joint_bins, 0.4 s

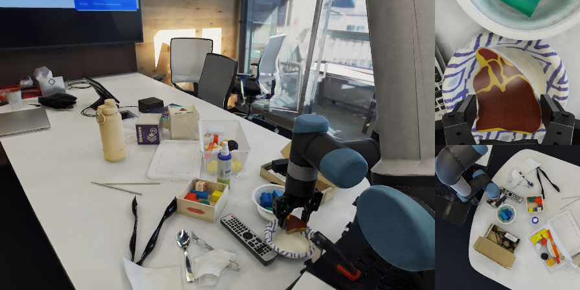R joints -207 -63 151 -178 -90 -2, 330 -21 87, -1 0 -100, -44 -90 0, 59. Camera 34 550 618, 65 -61 -45, -67 -74 3

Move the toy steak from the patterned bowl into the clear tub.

131 134 66 184 129 116 57
